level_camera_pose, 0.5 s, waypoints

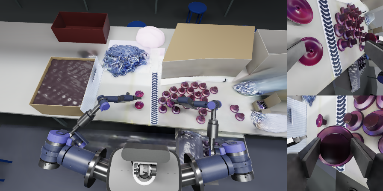R 254 1148 598, -68 61 40, 67 75 0, 42. L -52 1164 627, 78 55 29, 62 -75 -24, 89. Camera 1314, 1 87 50, 100 -1 0
R564787399432561540567575500042 L487791407578555529562425476089

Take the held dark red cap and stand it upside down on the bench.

R531778403410513542515599501000 L491778405593512534514401496090
